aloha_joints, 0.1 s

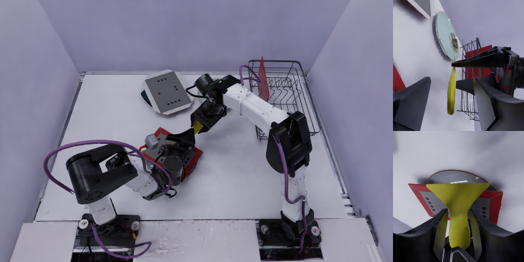R joints 37 122 108 -62 -4 77, 343 15 115, 16 21 -96, -61 -74 -26, 30. L joints -58 101 23 70 -55 -76, 302 55 118, 100 -4 -8, 6 -36 93, 59. Camera -129 14 855, 52 1 -85, 3 -100 1
[-1.019, 1.759, 0.393, 1.230, -0.969, -1.319, 0.67, 0.641, 2.123, 1.890, -1.075, -0.073, 1.350, 0.33]

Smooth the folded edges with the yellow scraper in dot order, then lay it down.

[-1.019, 1.759, 0.393, 1.230, -0.969, -1.319, 0.67, 0.651, 2.125, 1.899, -1.095, -0.056, 1.363, 0.00]
